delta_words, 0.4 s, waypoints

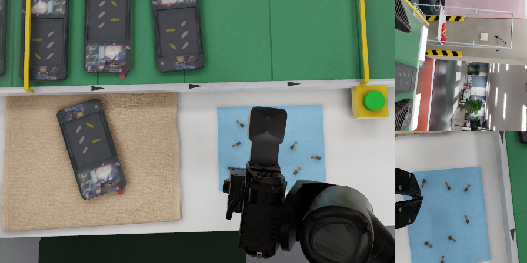R 71 789 17, 2 98 22, 100 0 -10, 4. L -566 675 144, -11 4 99, 99 -8 11, 95. Camera 840, -2 99 12, 100 3 0

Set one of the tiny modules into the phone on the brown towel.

R left 61 up 15 near 4 tipaway 2 ccw 27 tipleft 1 close 4
